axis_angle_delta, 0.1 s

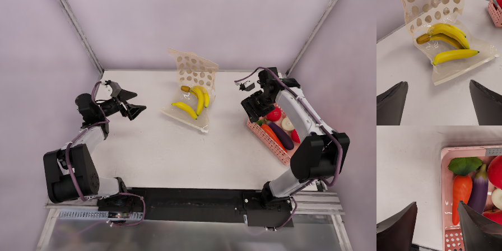R 331 -271 144, 31 9 -95, 57 -82 11, 52. L 361 242 216, 60 -80 -1, -80 -60 1, 80. Camera -121 16 838, 50 2 -87, 2 -100 -1

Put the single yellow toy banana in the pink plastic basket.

right position: -0.7 3.2 0.6; rotation: 0.74 -0.41 -0.53 3.4; gripper: 5.2
left position: 0.0 0.0 0.0; rotation: 0.31 -0.86 -0.41 0.1; gripper: 8.0
